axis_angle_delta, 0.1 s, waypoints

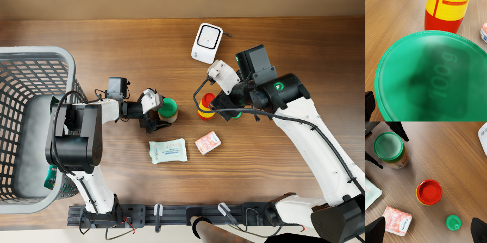R 320 -80 224, 32 37 -87, 77 -64 1, 83. L 343 90 43, 12 -87 -48, -98 -19 10, 93. Camera 27 34 908, 31 0 -95, -1 -100 0

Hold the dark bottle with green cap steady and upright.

right position: 0.8 5.7 -3.5; rotation: -0.14 0.51 -0.85 5.1; gripper: 8.3
left position: -0.1 -0.8 -1.2; rotation: -0.86 -0.28 -0.43 24.4; gripper: 9.3
